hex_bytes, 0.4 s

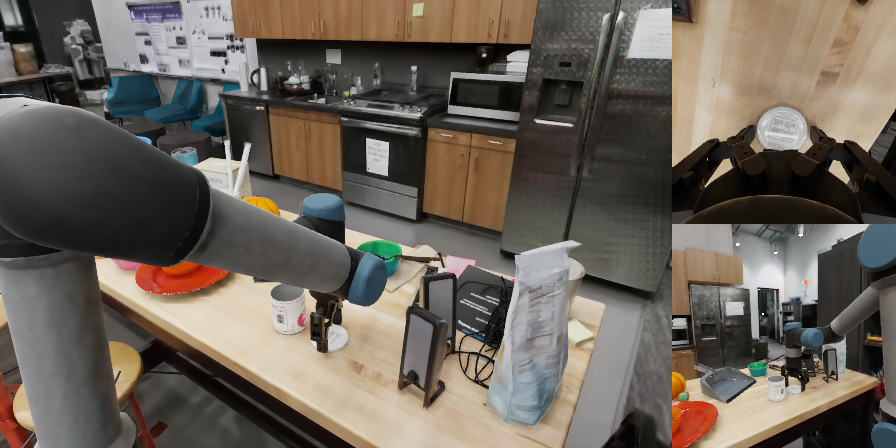R -36 598 713, -1 100 -1, -31 -1 -95, 85. Camera 611, -2 44 90, 100 4 0

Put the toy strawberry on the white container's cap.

7F37F757E800800800002
